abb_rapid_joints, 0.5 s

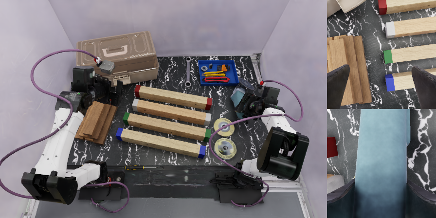R joints -19 80 43 -18 -19 10, 318 -351 83, 63 12 -77, -26 -90 -35, 54. L joints -7 64 70 -48 10 8, 295 246 262, 71 -26 -65, -34 -94 0, 91. Camera -179 11 947, 51 2 -86, 1 -100 -2
T_ROB_R: MoveAbsJ [-18.9,79.6,43.4,-18.1,-18.6,10.4], vmax, fine, tool0;
T_ROB_R: g_MoveTo 54.2;
T_ROB_L: MoveAbsJ [-6.9,63.6,69.9,-47.5,10.1,8.4], vmax, fine, tool0;
T_ROB_L: g_MoveTo 91.4;

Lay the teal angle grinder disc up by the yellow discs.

T_ROB_R: MoveAbsJ [-19.0,78.6,42.0,-8.2,-14.7,7.7], vmax, fine, tool0;
T_ROB_R: g_MoveTo 14.6;
T_ROB_L: MoveAbsJ [-6.9,63.6,69.9,-47.5,10.1,8.3], vmax, fine, tool0;
T_ROB_L: g_MoveTo 91.0;
